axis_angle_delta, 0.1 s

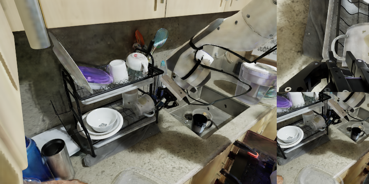R 587 38 308, 42 32 -85, 91 -13 40, 27. Camera 233 620 816, 55 -65 -53, -76 -65 1

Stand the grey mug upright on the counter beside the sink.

position: -0.6 -0.2 0.0; rotation: 0.33 -0.04 -0.94 1.7; gripper: 2.7
